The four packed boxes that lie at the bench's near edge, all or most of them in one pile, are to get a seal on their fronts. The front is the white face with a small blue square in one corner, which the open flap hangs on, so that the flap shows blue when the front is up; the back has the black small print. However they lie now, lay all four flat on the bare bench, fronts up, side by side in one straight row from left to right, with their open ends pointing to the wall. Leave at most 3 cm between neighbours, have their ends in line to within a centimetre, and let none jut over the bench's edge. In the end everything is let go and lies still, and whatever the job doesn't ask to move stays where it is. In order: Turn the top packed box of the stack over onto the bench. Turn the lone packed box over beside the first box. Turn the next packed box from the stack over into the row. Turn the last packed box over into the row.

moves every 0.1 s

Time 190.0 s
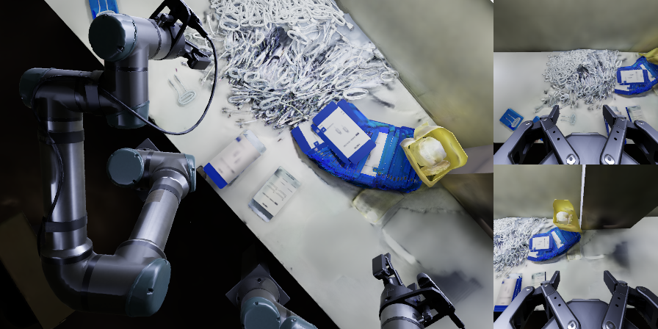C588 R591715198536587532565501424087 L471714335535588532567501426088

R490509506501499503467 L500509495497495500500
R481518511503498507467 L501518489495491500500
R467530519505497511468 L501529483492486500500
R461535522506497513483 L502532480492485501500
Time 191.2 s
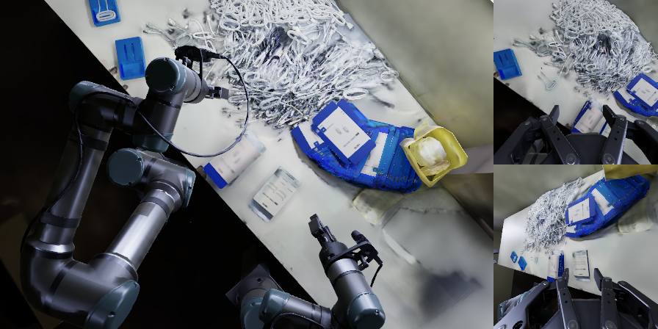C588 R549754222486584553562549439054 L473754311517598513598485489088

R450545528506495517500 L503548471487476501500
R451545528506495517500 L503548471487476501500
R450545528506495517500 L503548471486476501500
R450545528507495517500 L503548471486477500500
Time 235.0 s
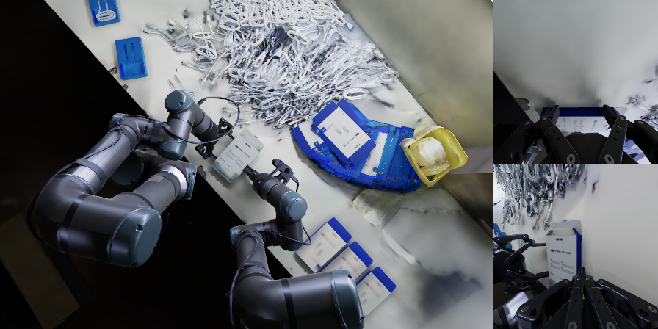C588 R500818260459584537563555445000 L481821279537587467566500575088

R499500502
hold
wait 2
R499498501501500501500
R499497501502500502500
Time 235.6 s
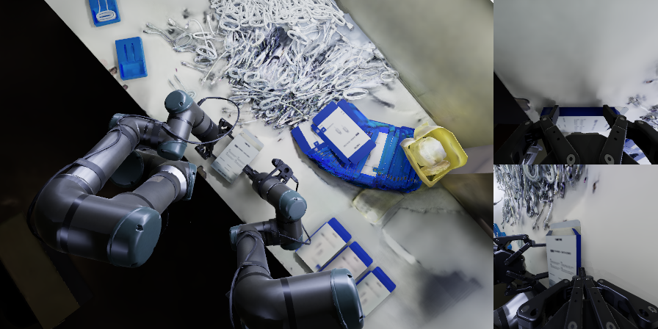C588 R500817260459583537563555445000 L481821279537587467566500575088

R499495501505500505500
R499494501506500507500
R498491501508500509500
R498490501508500510500
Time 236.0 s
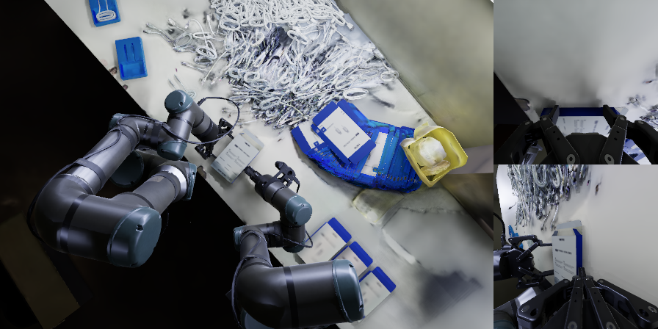C588 R500815260452576543557564449000 L481821279537587467566500575088

R498489501510499511500
R497489501510499511500
R497489502510499511500
R496489502509500511500
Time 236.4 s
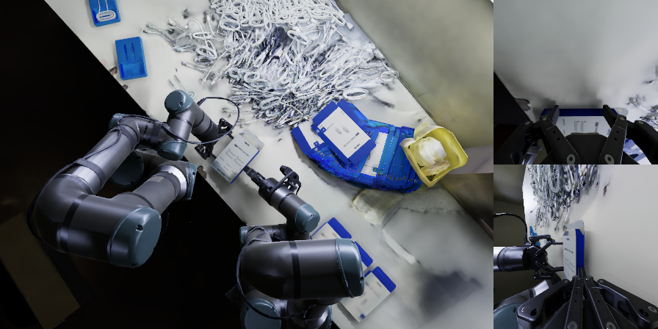C588 R499811261442563552548577459000 L481821279537587467566500575088

R497491502508500510500
R497493502507500508500
R498497501503500504500
hold
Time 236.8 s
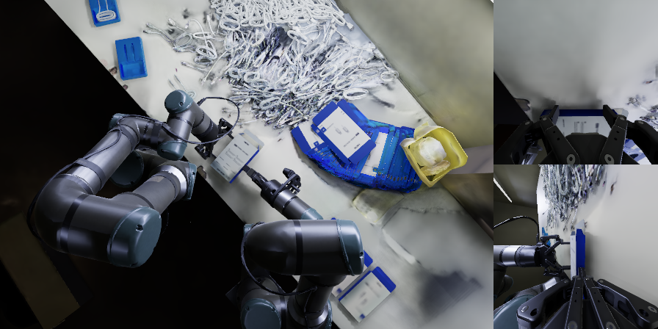C588 R498809261438554556541584464000 L481821279537587467566500575088

hold
hold
hold
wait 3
R500501499501500501540
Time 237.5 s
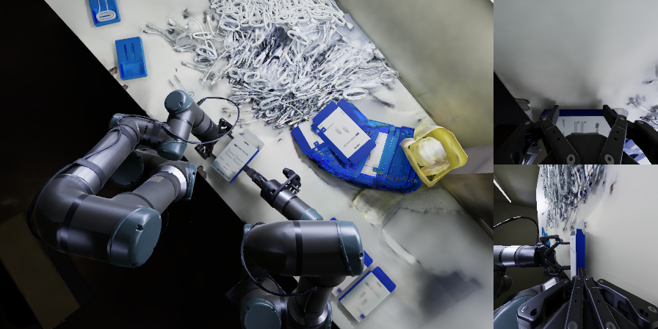C588 R498809261438554556541584464000 L481821279537587467566500575088

R502502498501500501540
R501502498502500502539
R500501500502499502527
R497496502502499503515
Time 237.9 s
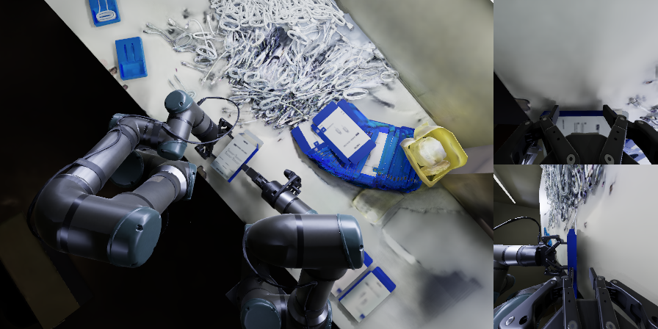C588 R499809261436552557539586467038 L481821279537587467566500575088

R495491504502500504500
R492486506503500504500
R491484507504500504500
R491487507503500504500
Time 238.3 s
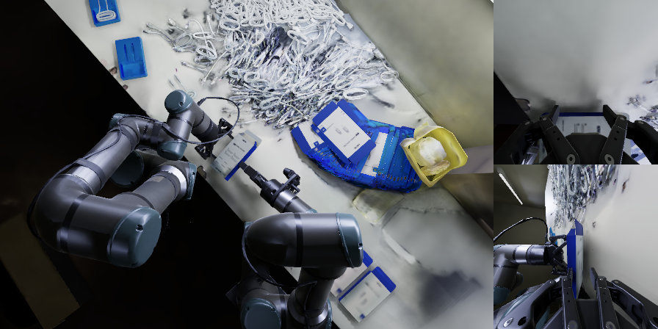C588 R496804263434546559535589470039 L481821279537587467566500575088

R490487508503500504500
R491489507502500503500
R493489506
R497492502
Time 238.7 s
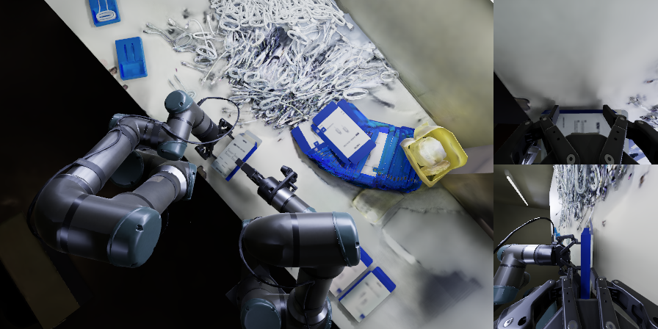C588 R493800265433543560532590472039 L481821279537587467566500575088

R500493501
R498501501497500496500
R495505504493500491500
R492509507489500486500
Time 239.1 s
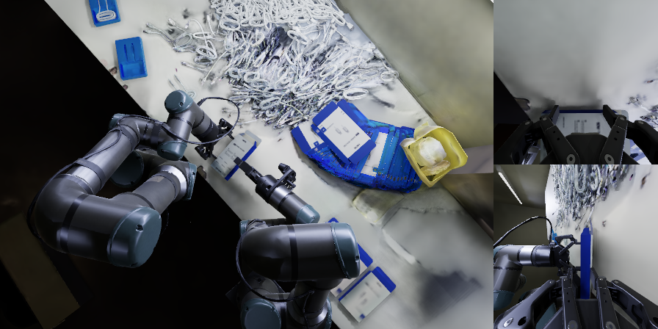C588 R492801266436550558538586467039 L481821279537587467566500575088

R491510508487500485500
R493508506489500488500
R494506505492500491500
R498502502496500495500
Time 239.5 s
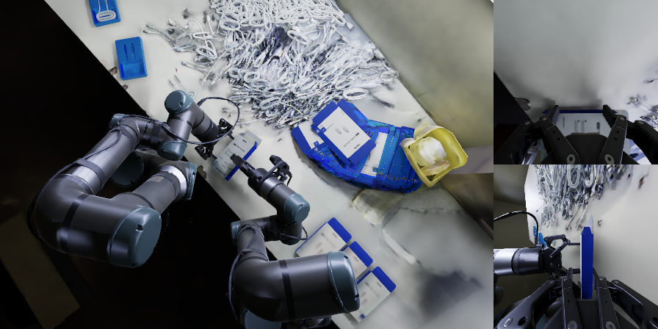C588 R490804268444566550549575456039 L481821279537587467566500575088

R498500501
hold
hold
hold
hold
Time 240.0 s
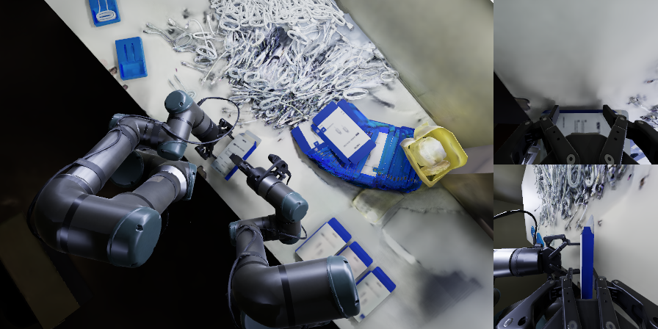C588 R490804268445567549551574456039 L481821279537587467566500575088

R502502499500500500460 L498490504502501502500
R504505497500500500460 L496480508503502503500
R506503495500500500461 L494461516506504506500
R506501494500500500476 L492451520508505507500
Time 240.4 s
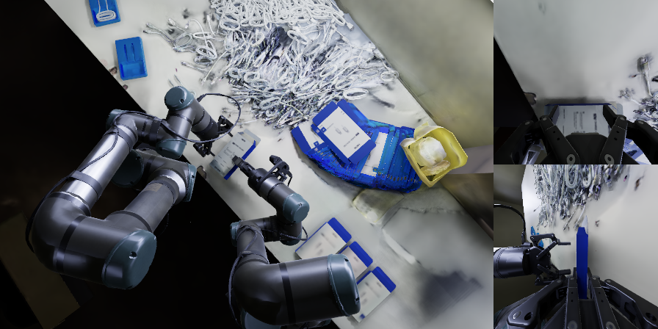C588 R491805267445567550551574456020 L479812282532590469568501573088

R508489492500500500480 L491442524509506508500
R510481491500500500480 L491443524509505508500
R513471489500500501480 L492448521508505508500
R514469488 L493455518507504507500
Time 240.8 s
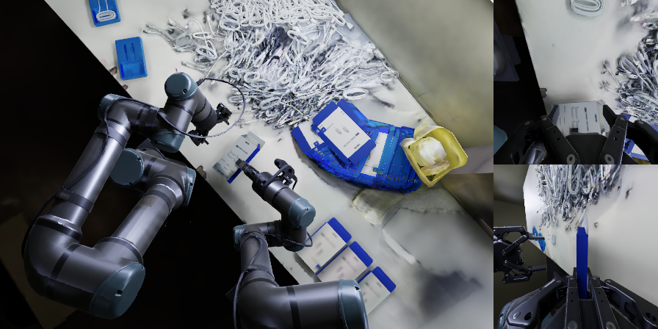C588 R495798264445567550550574456020 L476793290521595477573500568088

R510479492 L494467513505503505500
R504491496 L496476510504502503500
L498488505
L500494503
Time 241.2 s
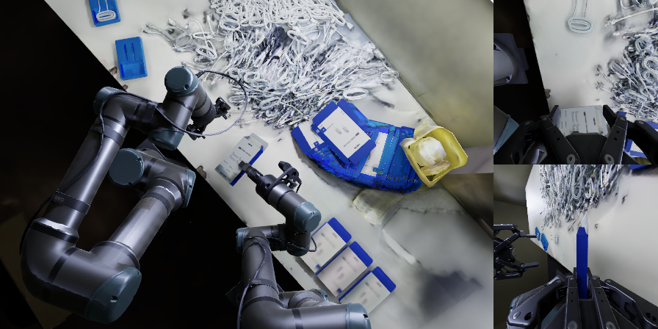C588 R497794263444567550550575456020 L475785293517597481575501566088

hold
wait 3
R505496496497500496490
R511491492493500492490
R522482485487501485490
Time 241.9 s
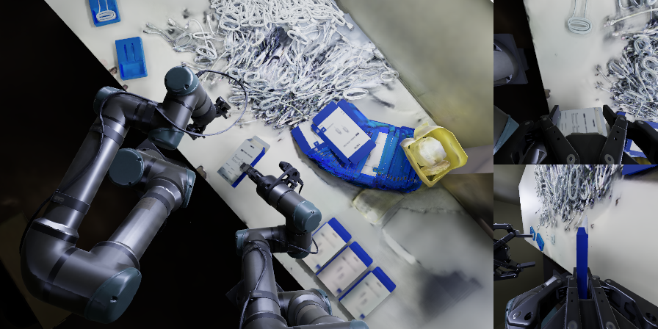C588 R499793260449573545554568451020 L475785293517597481575500566088

R528477480482501481490
R533473475479501477490
R535474473477501476490
R537478471476502475490
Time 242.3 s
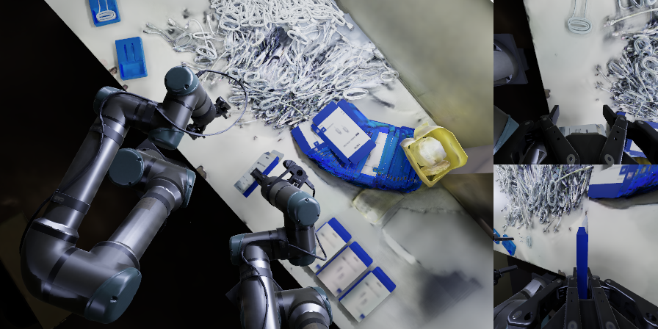C588 R511785251473594523568535436020 L475785293517597481575500566088

R537480469475502474490
R536487468475502474490
R536491467475501473490
R535501466474501473490
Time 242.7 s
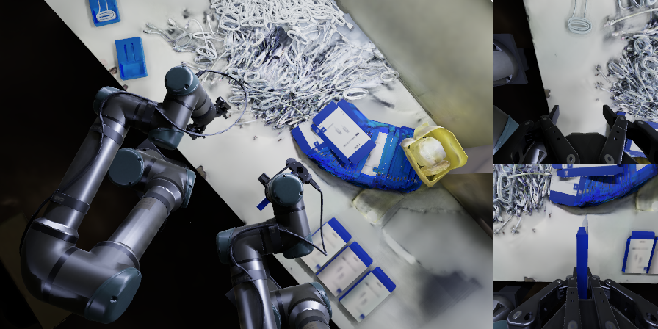C588 R524781239506599491571490430020 L475785293517597481575500566088

R534507465474501473490
R531518463474502474490
R530525463475502474490
R529532462474502473490
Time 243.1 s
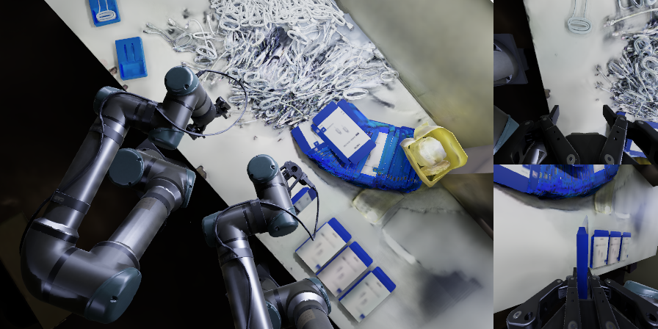C588 R535787226536584460559446440020 L475785293517597481575500566088

R529535461474502473490
R523538468479501478490
R517540476484501484490
R509535488492500492490
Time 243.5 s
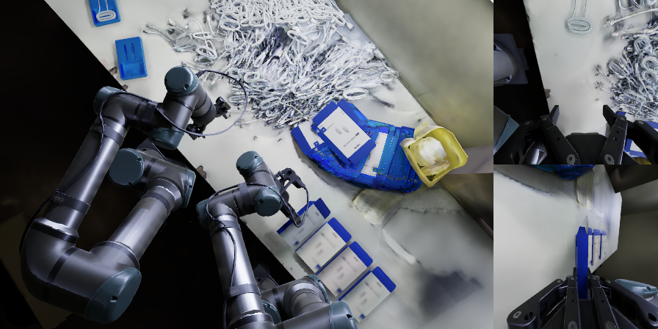C588 R543801215554560441541420456020 L475785293517597481575500566088

R505528494496500496490
R501515499
R500506500
hold
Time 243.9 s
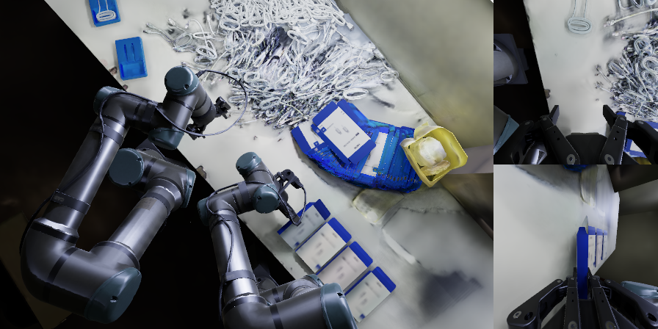C588 R543806214555558440539418457020 L475785293517597481575500566088

hold
hold
R500503500500500500535
R500507500500500500535
R500511500500500500535
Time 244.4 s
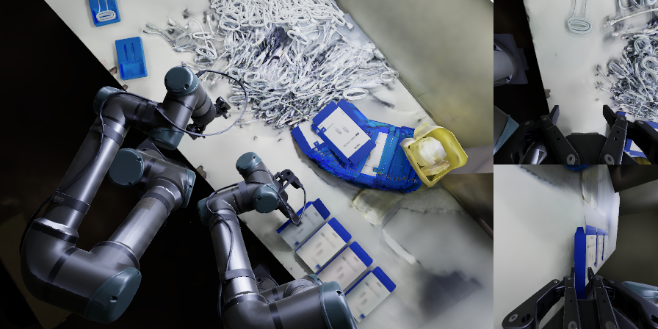C588 R543808214555558440539418457035 L475785293517597481575500566088

R501513500500500500526
R500512501500500500514
R498510502
R494505506
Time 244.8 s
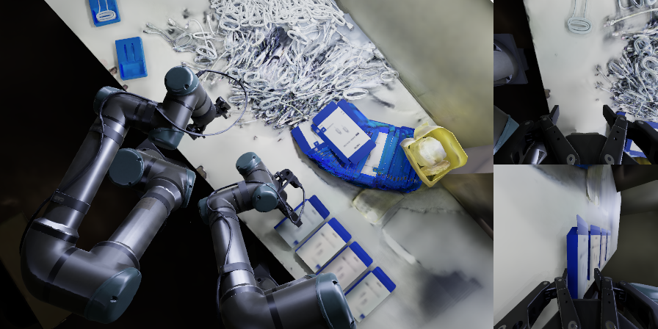C588 R543812215555558440539418457055 L475785293517597481575500566088

R491502510
R488498514
R487496514
R488476512501500501500
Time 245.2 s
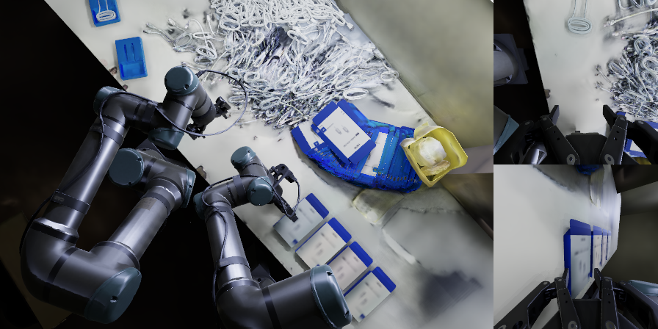C588 R539811219555558440539418457055 L475785293517597481575500566088

R491457509
R502445498506500505500
R511448488510500508500
R516462483511500509500
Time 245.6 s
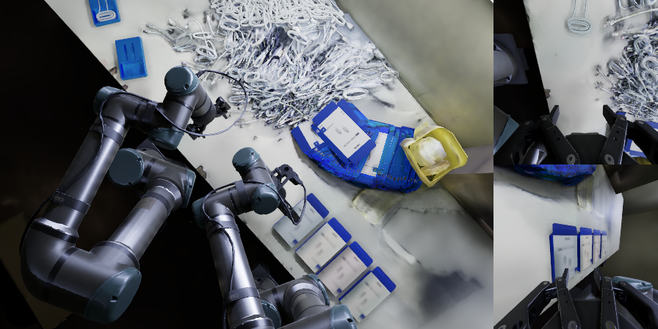C588 R540793218551566445544425451055 L475785293517597481575500566088

R513473485508500507500
R507489492503500504500
R503495496
hold
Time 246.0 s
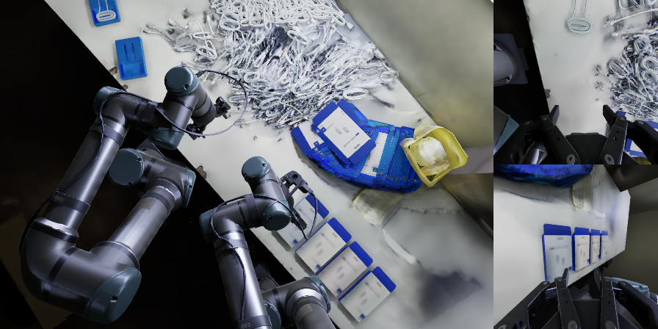C588 R542789215548571448548429448055 L475785293517597481575500566088

hold
hold
hold
hold
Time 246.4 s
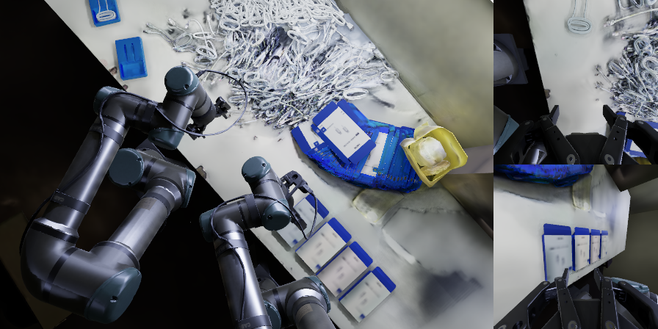C588 R542789215548571448548429448055 L475785293517597481575500566088

hold
hold
hold
hold
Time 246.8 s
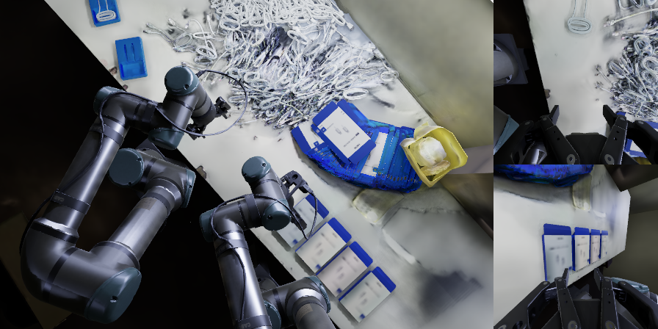C588 R542789215548571448548429448055 L475785293517597481575500566088

hold
hold
hold
hold
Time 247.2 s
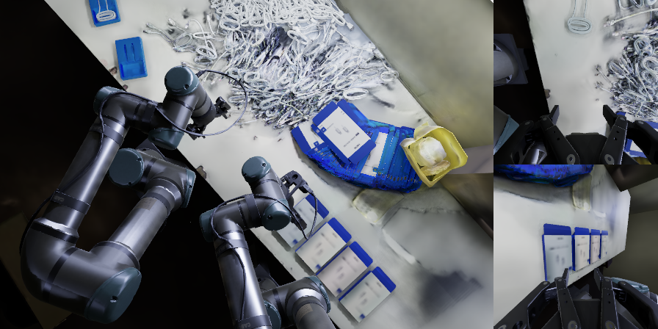C588 R542789215548571448548429448055 L475785293517597481575500566088

done
